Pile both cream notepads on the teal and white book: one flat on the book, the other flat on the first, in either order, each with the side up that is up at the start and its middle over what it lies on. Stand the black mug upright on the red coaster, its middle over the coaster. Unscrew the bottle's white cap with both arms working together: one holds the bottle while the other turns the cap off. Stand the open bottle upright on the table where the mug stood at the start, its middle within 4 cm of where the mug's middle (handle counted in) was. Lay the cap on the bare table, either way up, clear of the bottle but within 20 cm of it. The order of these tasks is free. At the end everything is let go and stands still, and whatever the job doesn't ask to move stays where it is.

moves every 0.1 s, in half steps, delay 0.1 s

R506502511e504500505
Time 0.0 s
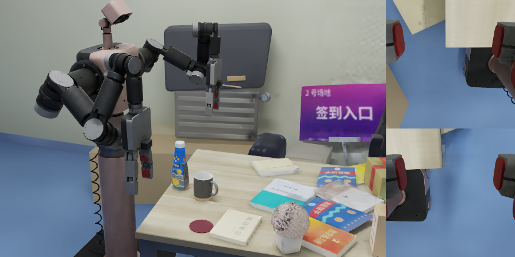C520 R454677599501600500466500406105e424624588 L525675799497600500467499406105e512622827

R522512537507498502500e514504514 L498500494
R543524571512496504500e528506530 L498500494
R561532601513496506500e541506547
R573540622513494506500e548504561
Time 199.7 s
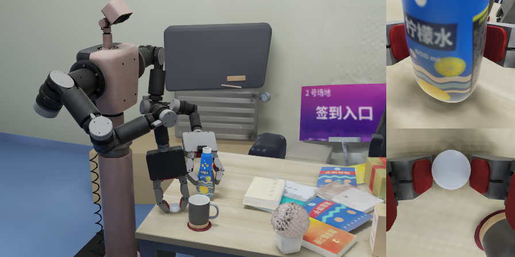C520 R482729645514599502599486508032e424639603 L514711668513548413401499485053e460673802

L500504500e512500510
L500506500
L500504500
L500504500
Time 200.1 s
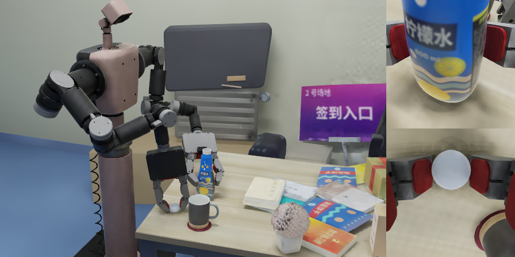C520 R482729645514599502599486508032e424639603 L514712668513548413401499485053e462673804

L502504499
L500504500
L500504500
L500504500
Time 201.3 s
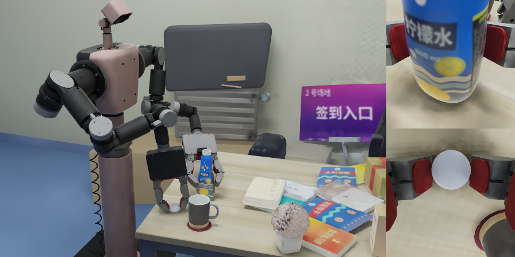C520 R482729645514599502599486508032e425639603 L514713668513547413401500485053e462673804

R500494500500500500512 L500500500500500500540
R500492500500500500529 L500500500500500500540
R500494500500500500531 L500498500500500500522
R500492500500500500508 L500498500500500500521
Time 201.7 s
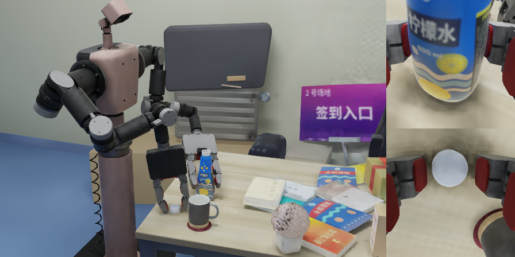C520 R482728645514599502599486508064e425639603 L514713668513547413401500485092e462673804

R500492500 L500498500500500500506
R500484500500500500540
R500474500500500500540
R500474500500500500514
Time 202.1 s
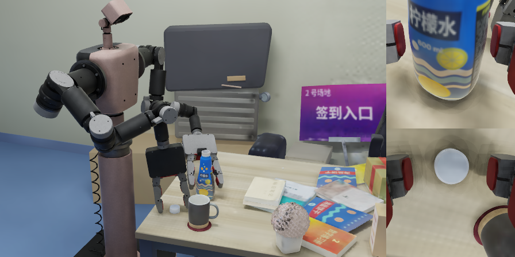C520 R481725644514599501599486508099e425638602 L513714668513547413401500485106e462673804

R500470500 L499490509
R500464500 L496482518
R500462500 L496470529
R500462500 L494460536
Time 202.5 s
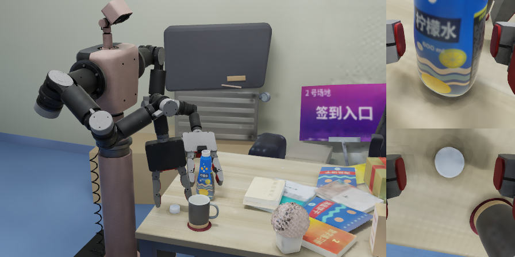C520 R481718644513599501599487508106e427634602 L513711671513548413401499485106e461674806

R502462499 L494452543
R500460500 L494450547
R500460500 L494454543
R500462500 L494458536
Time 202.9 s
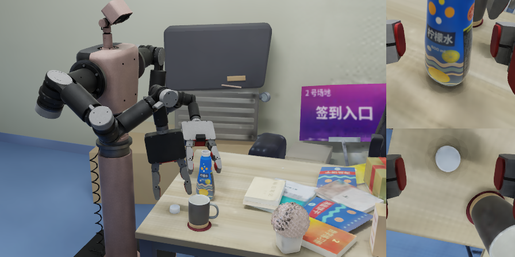C520 R480710644513599501599487508106e429630602 L512701680513548413401499485106e461675811

R500478500 L496478518
R502494499 L500494504e508500510
Le507500508
hold
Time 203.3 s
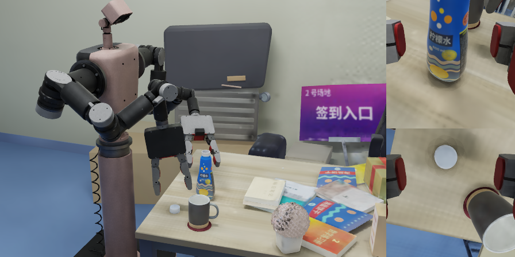C520 R481706644514599501599486508106e430628602 L511697684513548413401499485106e461675813

hold
hold
hold
hold
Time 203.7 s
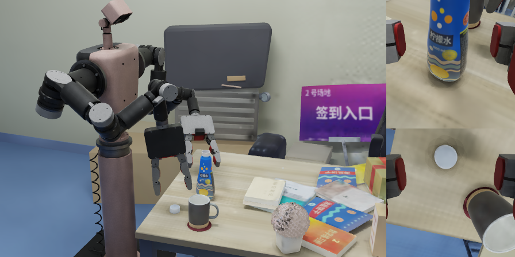C520 R481706644514599501599486508106e430628602 L511697684513548413401499485106e462675814

hold
hold
hold
hold
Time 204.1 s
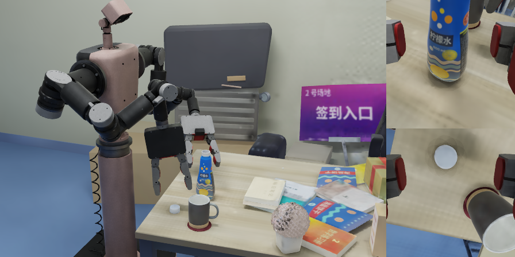C520 R481706644514599501599486508106e430628602 L511697684513548413401499485106e462675814

hold
hold
hold
hold
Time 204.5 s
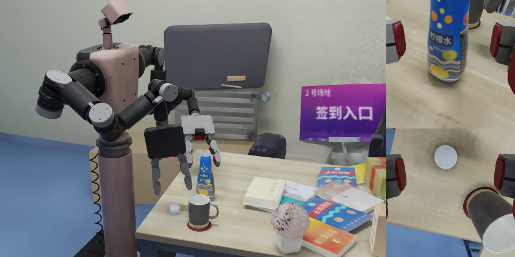C520 R481706644514599501599486508106e430628602 L511697684513548413401499485106e462675814

done
